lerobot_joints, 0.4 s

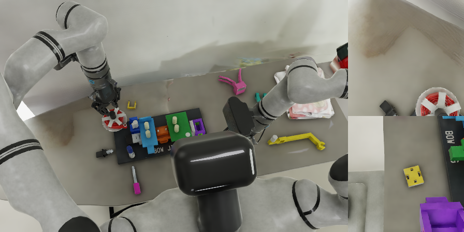R joints 42 61 -128 -119 -92 -67 153, 234 -135 65, 0 33 -94, 100 1 0, 52. L joints -84 -66 145 67 75 88 -264, 386 179 143, 1 1 -100, 65 -76 0, 27. Camera -61 85 870, 47 -9 -88, -20 -98 0
{"right_j1.pos": 41.7, "right_j2.pos": 60.9, "right_j3.pos": -128.2, "right_j4.pos": -119.0, "right_j5.pos": -91.6, "right_j6.pos": -66.7, "right_j7.pos": 152.5, "right_grip.pos": 83, "left_j1.pos": -84.5, "left_j2.pos": -65.8, "left_j3.pos": 145.3, "left_j4.pos": 66.8, "left_j5.pos": 74.9, "left_j6.pos": 87.5, "left_j7.pos": -264.1, "left_grip.pos": 44}

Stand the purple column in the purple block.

{"right_j1.pos": 57.0, "right_j2.pos": 64.4, "right_j3.pos": -130.4, "right_j4.pos": -115.1, "right_j5.pos": -90.5, "right_j6.pos": -76.1, "right_j7.pos": 162.6, "right_grip.pos": 16, "left_j1.pos": -84.5, "left_j2.pos": -65.8, "left_j3.pos": 145.3, "left_j4.pos": 66.8, "left_j5.pos": 74.9, "left_j6.pos": 87.5, "left_j7.pos": -264.1, "left_grip.pos": 45}
